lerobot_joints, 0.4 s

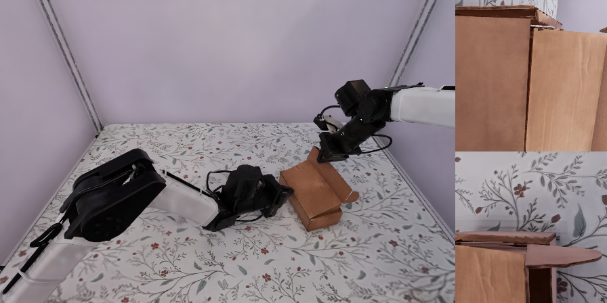R joints 16 109 87 -45 -12 5, 417 -238 124, 30 30 -90, 28 -94 -22, 1. L joints -55 144 88 41 6 -89, 357 -150 59, 46 -85 -25, 12 -22 97, 0. Camera -91 8 578, 77 2 -64, 2 -100 -2
{"right_j1.pos": 16.3, "right_j2.pos": 109.5, "right_j3.pos": 86.8, "right_j4.pos": -45.3, "right_j5.pos": -12.2, "right_j6.pos": 4.6, "right_grip.pos": 1, "left_j1.pos": -55.2, "left_j2.pos": 143.9, "left_j3.pos": 88.0, "left_j4.pos": 40.8, "left_j5.pos": 5.7, "left_j6.pos": -89.1, "left_grip.pos": 0}

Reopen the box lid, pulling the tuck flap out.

{"right_j1.pos": 16.9, "right_j2.pos": 109.1, "right_j3.pos": 88.6, "right_j4.pos": -47.8, "right_j5.pos": -12.3, "right_j6.pos": 5.2, "right_grip.pos": 0, "left_j1.pos": -55.0, "left_j2.pos": 143.9, "left_j3.pos": 88.0, "left_j4.pos": 39.1, "left_j5.pos": 6.2, "left_j6.pos": -89.1, "left_grip.pos": 0}
